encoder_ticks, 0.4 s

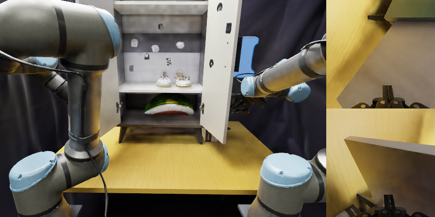R joints -89 -70 -133 -43 128 -157, 387 -320 265, 28 64 -72, 12 72 68, 0. L joints -45 -74 -119 -101 52 22, 406 341 266, 24 -65 -72, 42 -60 68, 0. Camera -457 -2 532, 96 -1 -28, -1 -100 1
1038,1250,531,1554,3502,262,0,1534,1210,697,903,2640,2303,0

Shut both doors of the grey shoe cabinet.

1211,1330,443,1711,3387,523,0,1485,1319,602,982,2592,2164,0
